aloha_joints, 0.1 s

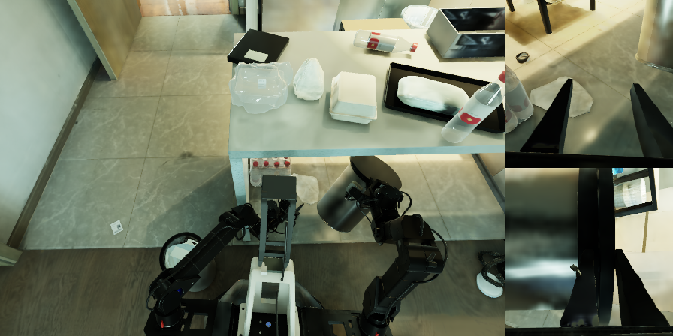R joints -5 71 -25 -57 1 -68, 404 -357 610, 94 -6 -34, 30 -36 88, 11. L joints -43 158 -97 -74 -4 23, 435 -134 356, 69 -71 -15, -72 -69 -1, 40. Camera -112 43 1477, 54 4 -84, 5 -100 -1
[-0.744, 2.755, -1.687, -1.293, -0.064, 0.394, 0.40, -0.088, 1.234, -0.440, -1.002, 0.015, -1.190, 0.11]

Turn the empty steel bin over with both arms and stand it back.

[-0.745, 2.758, -1.688, -1.281, -0.063, 0.391, 0.40, 0.000, 1.324, -0.493, -1.007, -0.195, -1.168, 0.00]
